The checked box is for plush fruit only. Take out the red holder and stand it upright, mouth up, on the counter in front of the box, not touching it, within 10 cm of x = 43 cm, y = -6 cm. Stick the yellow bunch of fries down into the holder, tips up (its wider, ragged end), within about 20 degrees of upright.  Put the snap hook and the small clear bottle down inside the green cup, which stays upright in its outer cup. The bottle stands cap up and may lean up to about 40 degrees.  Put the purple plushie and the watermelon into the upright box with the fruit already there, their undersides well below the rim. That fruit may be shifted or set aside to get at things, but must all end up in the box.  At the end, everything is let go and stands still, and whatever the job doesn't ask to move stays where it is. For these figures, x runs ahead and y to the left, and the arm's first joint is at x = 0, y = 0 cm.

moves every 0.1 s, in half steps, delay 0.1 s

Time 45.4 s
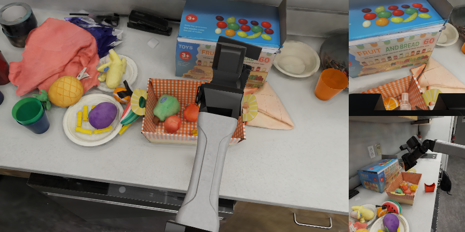C560 R536658360531563572592500461024

R506516524513500497500
R505526522513502497500
R505514514515502498500
R502506507513502499500
R500502500508502500500
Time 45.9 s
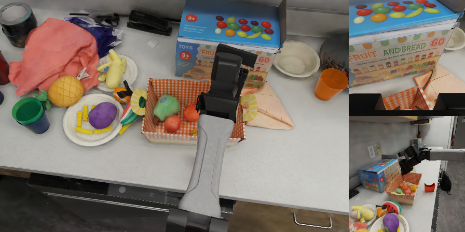C560 R538669369532556577592501461024

R498514493501502502500
R498530491495502503500
R497524489495502503500
R496536491493502504500
R497552489488500505500
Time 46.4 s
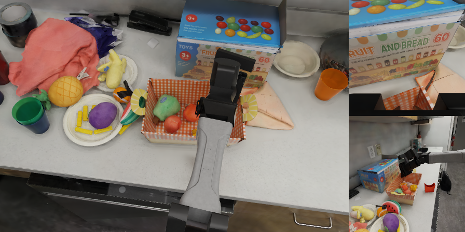C560 R539673370532554578592501461024

R497558489488500505500
R497568489486502505500
R497568489486502505500
R497566489486502505500
R497558489488502505500
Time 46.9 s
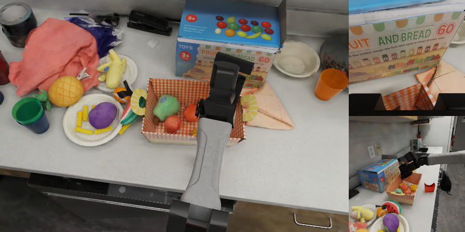C560 R539678370532557576592501461024

R497552489488502505500
R497552489488502505500
R497552489488502505500
R497548489490502506500
R497542489491502504500
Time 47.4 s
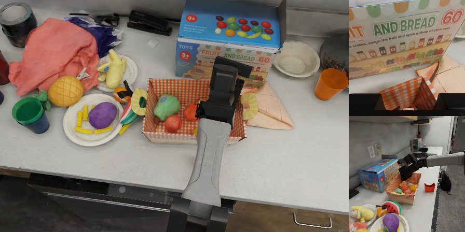C560 R539682370531559574592501461024

R497536489493502504500
R497534489493502504500
R497534489493502504500
R497534489493502504500
R497534489493502504500
R497534487493502504500
R497530489493502504500
R498522491495502503500
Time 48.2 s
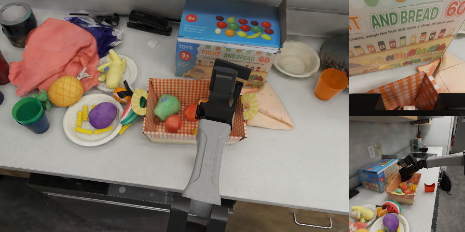C560 R538686369530561573592501461024

R501510496
R501508496
R501504496
R501504496
R501504496
R501504496
